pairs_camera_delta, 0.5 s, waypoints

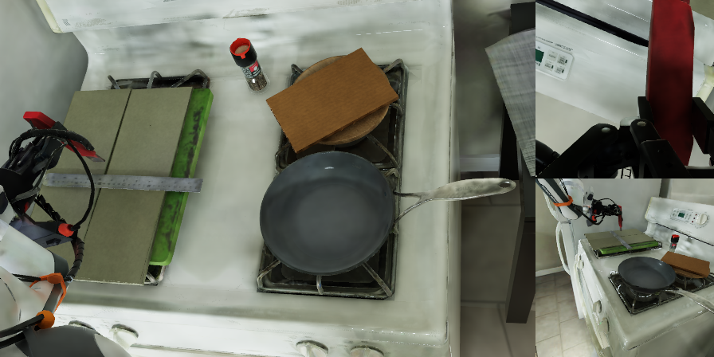R -355 -75 1009, 28 -73 63, -78 20 59, 32. Camera 901, -28 -47 -84

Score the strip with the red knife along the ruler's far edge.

position x=+153 y=-16 z=-51 rotation rx=-12.9 ry=+4.2 rz=+32.5 grip=-32
